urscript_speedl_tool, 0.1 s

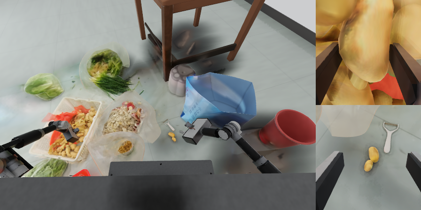R 141 807 326, -45 79 41, 66 -1 75, 50. L -676 1046 372, -5 99 13, 62 13 -78, 36. Base. Camera 1093, -2 85 53, 100 3 0

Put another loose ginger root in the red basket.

speedl(in_tool([0.000, 0.000, 0.000, 0.00, 0.00, 0.00]), a=5) # right
rq_move(101) # right
speedl(in_tool([0.002, 0.008, -0.027, -0.01, 0.02, -0.06]), a=5) # left
rq_move(169) # left
set_base([0.000, 0.000, 0.00])
